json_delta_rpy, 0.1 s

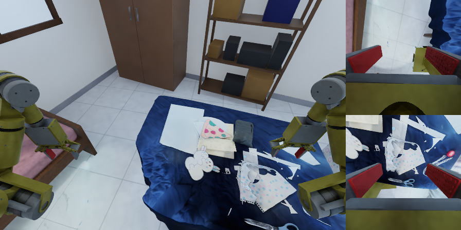R 412 -442 247, -2 -1 -100, -8 -100 1, 83. L 407 433 250, -2 2 -100, 1 -100 -2, 83. Base. Camera 59 1 831, 71 0 -70, 0 -100 -1

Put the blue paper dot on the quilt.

{"right": {"position": {"x": 14.0, "y": 2.5, "z": -5.9}, "rotation": {"roll": 1.0, "pitch": -0.5, "yaw": -6.1}}}
